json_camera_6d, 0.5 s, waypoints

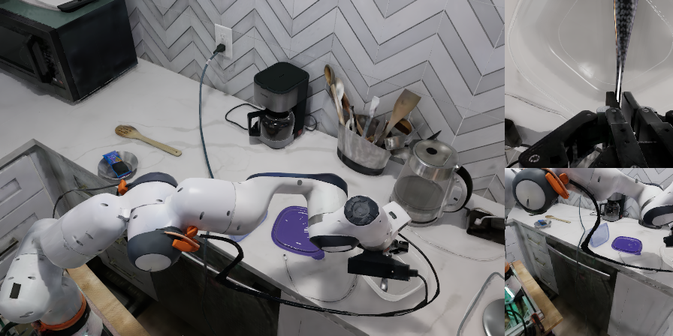R 369 232 1182, 41 42 81, -89 -3 46, 7. Camera 1055, 0 -71 -70
{"arm": {"position": [0.369, 0.232, 1.182], "rotation": [-0.217, 0.907, -0.361, -0.887, -0.029, 0.461], "gripper": 0.007}}

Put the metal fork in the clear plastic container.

{"arm": {"position": [0.378, 0.228, 1.187], "rotation": [-0.205, 0.916, -0.344, -0.885, -0.023, 0.466], "gripper": 0.000}}
